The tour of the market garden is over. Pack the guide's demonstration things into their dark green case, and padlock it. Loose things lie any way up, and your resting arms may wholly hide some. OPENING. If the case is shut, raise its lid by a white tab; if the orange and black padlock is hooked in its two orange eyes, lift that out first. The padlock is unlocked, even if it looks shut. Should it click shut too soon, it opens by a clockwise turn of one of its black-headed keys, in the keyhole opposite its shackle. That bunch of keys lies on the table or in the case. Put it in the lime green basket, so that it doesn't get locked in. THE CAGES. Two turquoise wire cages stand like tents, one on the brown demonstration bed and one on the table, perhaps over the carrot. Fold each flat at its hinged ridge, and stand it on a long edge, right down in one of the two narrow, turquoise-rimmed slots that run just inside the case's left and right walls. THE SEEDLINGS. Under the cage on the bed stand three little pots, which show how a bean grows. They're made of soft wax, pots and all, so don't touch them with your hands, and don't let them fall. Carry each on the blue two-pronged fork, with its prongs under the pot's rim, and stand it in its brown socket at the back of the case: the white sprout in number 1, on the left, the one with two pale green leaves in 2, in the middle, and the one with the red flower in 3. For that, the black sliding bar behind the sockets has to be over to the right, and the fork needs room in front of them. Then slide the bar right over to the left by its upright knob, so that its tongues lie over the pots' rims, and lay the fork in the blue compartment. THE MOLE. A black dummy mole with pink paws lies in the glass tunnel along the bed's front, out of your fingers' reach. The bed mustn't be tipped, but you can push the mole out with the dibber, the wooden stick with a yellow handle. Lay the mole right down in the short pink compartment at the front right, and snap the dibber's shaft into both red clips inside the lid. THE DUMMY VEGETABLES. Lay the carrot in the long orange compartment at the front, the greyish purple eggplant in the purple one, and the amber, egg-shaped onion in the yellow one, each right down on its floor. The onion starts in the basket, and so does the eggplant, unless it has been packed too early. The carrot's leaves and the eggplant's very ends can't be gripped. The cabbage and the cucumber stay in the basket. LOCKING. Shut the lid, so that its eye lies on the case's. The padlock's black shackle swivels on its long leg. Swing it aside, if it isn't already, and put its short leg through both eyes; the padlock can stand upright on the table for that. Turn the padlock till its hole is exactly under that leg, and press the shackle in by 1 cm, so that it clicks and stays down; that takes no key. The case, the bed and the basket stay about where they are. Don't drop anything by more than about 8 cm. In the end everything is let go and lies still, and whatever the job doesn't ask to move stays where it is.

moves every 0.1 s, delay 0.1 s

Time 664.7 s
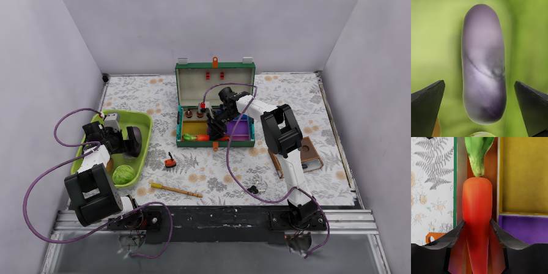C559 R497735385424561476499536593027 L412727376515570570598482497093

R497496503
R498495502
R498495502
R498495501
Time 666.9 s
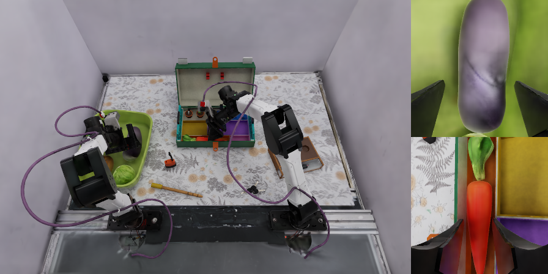C559 R496732386423560478499533594042 L413733377521578559595470506093

R512466508498502499506 L504501510
R522470503498504498500 L505504510
R536475498498508497500 L505506511
R546472500500512497500 L505507511
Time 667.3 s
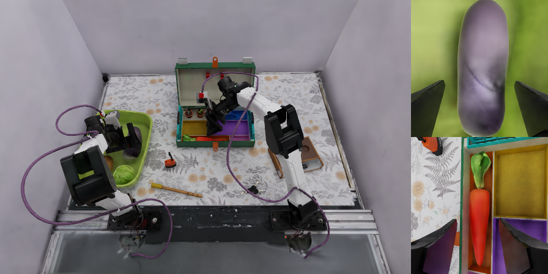C559 R496722389423560479499532595054 L413733378521578559595469506093

R551471500502514498500 L505508512
R537479502502511498500 L504506510
R535485503502512498500 L502504507
R536490503502512497500 L501502505
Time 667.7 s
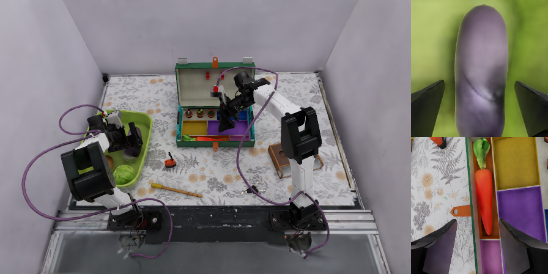C559 R508712388421560489509530595054 L414735381522577559595469505093

R545491501501515496500 L501501503
R537489505502512497500 L502502502
R537485507504513497500 L502502502
R538487505504513497500 L502502502
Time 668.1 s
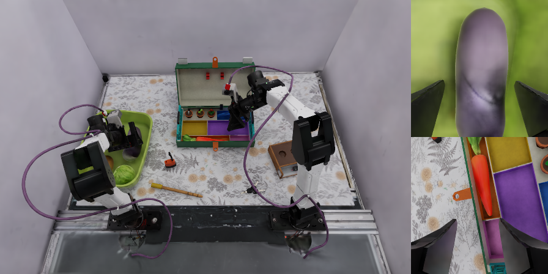C559 R518708387421562498520528594054 L414735381522577560595469505093

R545490501502515496500 L502502501
R538492503501513497500
R539492505502513497500
R540495503502513497500
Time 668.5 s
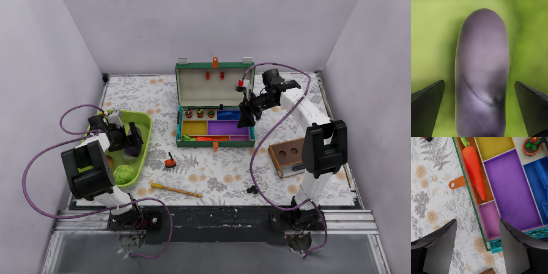C559 R528703387422562510531524592054 L414736381522577560595469505093

R548498500501515496500
R539498502501513497500
R539497503502513497500
R540500501501513497500
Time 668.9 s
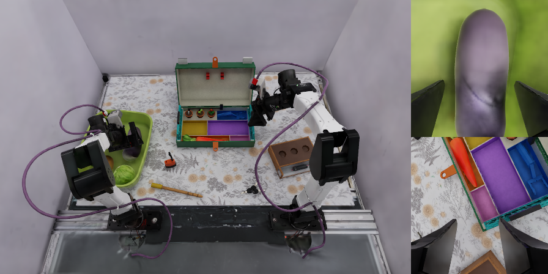C559 R539700387425563520542521588054 L414736382523577560595469505093

R548503500501516496500
R541503502501513497500
R540502502502513497500
R539502502502512497500
